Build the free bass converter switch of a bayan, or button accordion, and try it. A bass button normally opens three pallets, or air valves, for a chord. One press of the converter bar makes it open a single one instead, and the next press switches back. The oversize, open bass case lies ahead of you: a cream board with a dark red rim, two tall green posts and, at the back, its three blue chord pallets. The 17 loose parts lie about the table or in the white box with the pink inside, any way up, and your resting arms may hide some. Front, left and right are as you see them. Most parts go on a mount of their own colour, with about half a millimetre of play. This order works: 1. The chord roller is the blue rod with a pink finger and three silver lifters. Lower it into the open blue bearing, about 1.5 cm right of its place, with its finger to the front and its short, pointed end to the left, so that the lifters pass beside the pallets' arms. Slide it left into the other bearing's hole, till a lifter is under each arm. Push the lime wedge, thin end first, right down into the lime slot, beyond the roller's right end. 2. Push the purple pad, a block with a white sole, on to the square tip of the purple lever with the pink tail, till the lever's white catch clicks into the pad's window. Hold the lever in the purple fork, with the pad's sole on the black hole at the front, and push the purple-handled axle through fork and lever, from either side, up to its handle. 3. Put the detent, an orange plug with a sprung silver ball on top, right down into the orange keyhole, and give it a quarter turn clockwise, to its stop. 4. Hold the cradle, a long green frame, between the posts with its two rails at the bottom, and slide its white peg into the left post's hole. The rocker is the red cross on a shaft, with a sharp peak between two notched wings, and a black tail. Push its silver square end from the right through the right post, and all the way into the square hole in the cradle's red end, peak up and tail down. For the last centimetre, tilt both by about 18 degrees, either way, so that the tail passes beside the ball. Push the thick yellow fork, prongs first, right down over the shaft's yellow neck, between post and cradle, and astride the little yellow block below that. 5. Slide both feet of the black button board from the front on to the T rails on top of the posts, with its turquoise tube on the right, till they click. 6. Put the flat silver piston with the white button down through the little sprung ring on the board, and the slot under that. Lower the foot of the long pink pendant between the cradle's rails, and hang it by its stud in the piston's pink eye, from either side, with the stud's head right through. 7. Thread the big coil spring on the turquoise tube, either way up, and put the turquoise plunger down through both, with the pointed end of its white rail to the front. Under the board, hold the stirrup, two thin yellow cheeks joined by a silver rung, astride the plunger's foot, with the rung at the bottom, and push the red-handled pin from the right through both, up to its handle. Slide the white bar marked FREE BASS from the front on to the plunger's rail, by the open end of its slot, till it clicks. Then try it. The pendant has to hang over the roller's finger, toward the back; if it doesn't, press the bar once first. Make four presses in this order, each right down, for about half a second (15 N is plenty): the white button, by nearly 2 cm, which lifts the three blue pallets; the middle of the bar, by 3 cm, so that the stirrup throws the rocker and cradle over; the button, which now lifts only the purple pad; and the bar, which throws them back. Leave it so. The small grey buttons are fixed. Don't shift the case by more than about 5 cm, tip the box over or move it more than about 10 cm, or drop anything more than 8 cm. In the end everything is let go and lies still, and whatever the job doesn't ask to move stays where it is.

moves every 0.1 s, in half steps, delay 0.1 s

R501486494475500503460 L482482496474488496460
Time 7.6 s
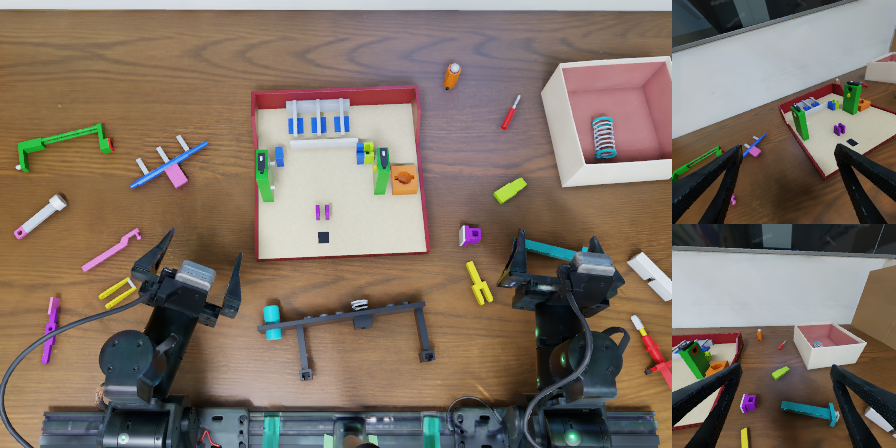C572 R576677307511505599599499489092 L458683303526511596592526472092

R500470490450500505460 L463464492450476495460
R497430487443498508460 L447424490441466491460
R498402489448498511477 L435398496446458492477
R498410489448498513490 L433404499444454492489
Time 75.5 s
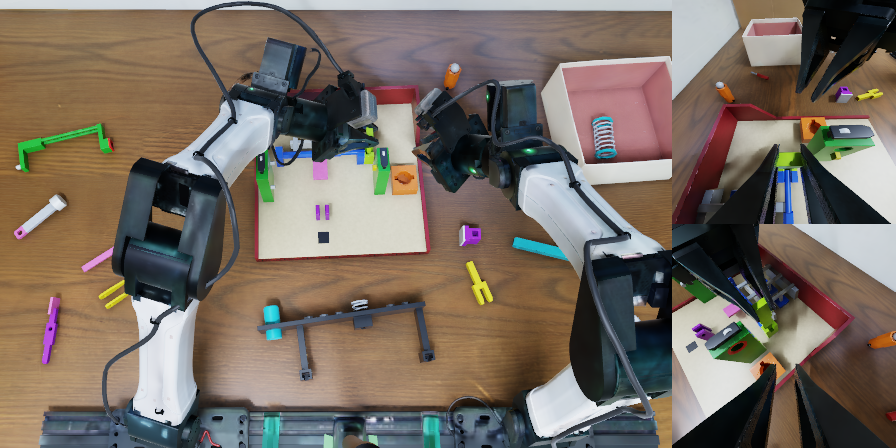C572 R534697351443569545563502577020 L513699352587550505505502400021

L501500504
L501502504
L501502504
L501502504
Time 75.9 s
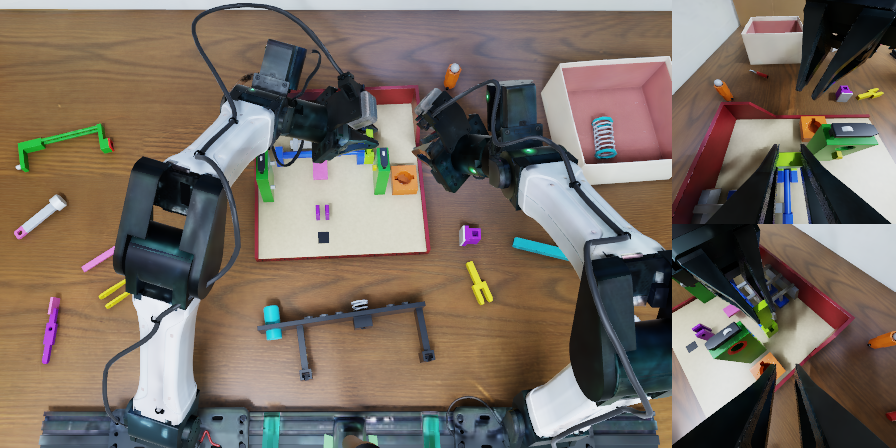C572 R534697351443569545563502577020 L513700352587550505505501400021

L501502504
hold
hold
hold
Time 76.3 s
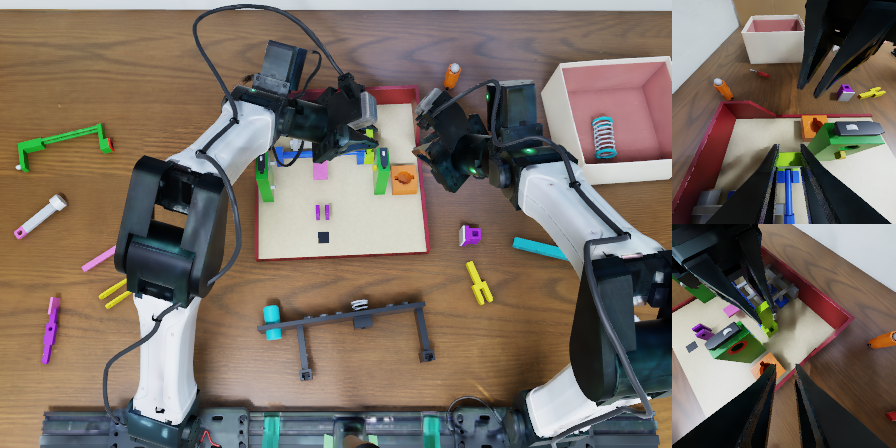C572 R534697351443569545563502577020 L513701352587550505505502400021

hold
L500506500
L500512500
L500518500
L500524498
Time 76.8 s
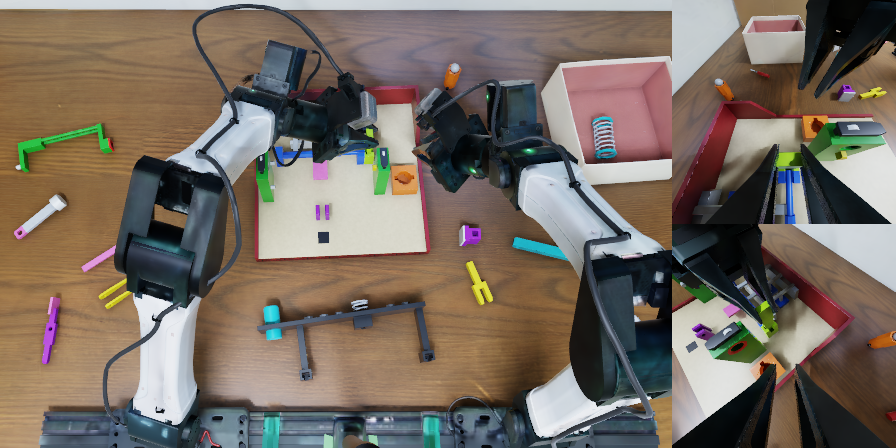C572 R534697351443569545563502577020 L513701352587549505505502400021

L500530500
L500536500
L500538500
L500538498
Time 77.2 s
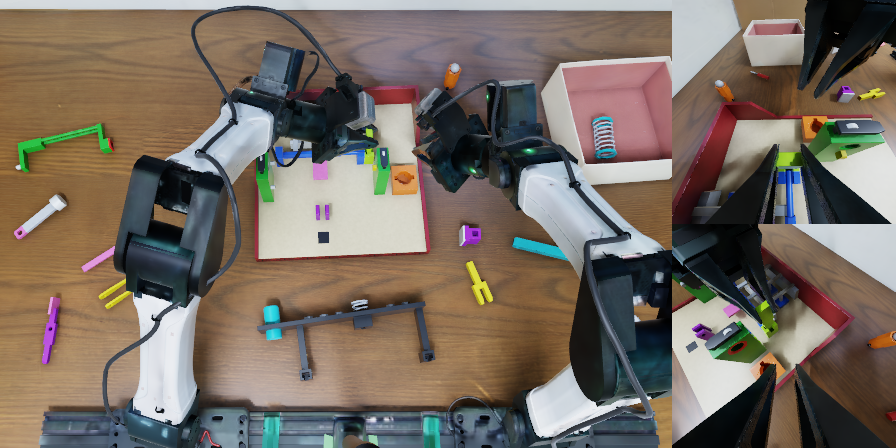C572 R534697351443569545563502577020 L513701352588547505505502400021

L500536500
L500536500
L500534500
L500532500
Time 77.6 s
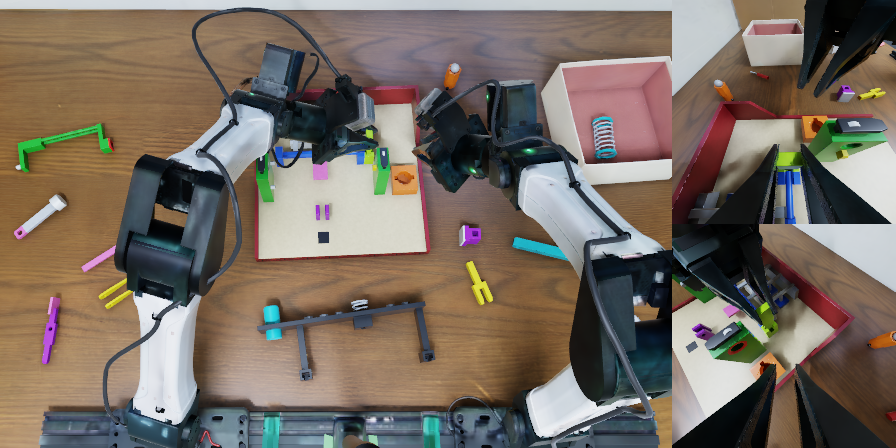C572 R534697351443569545563502577020 L513702352588547505505502400022

L500532500
L500532500
L500532500
L500532500
L500532500
L500530500
L500532500501498506500
L500532500501498506500
L500530500501498506500
L500530500501500506500
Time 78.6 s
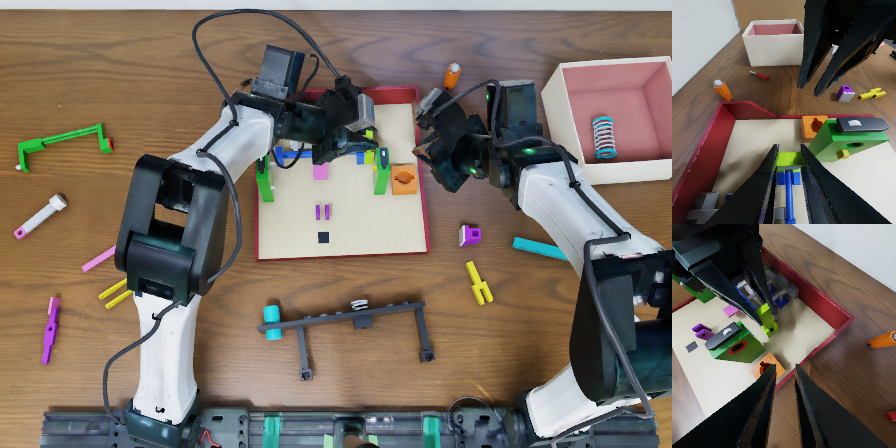C572 R534697351443569545563502577020 L513702352588547505505502400022

L500528500501500506500
L500528500501500506500
L500528502501500506500
L500528502501500506500
L500528502501500506500
L500526502501500506500
L500526502501500506500
L500522502501500506500
hold
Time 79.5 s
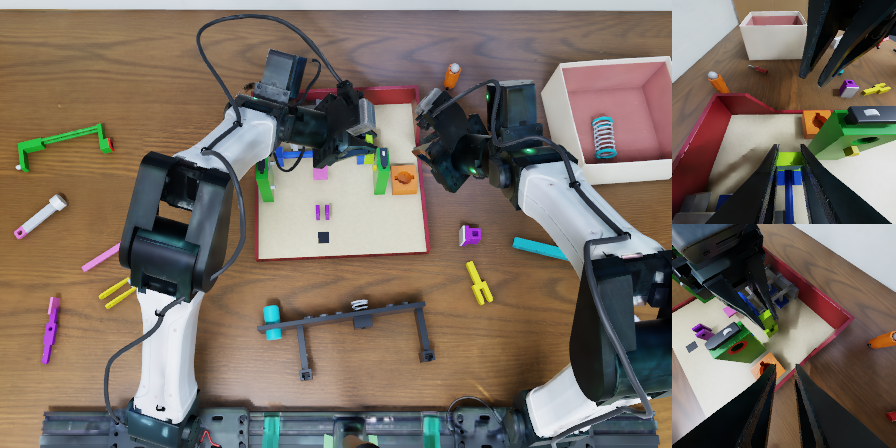C572 R534697351443569545563502577020 L513706352587548505505501400022

hold
L500500502502498502514
L500500502502498502513
L500498500500500500507
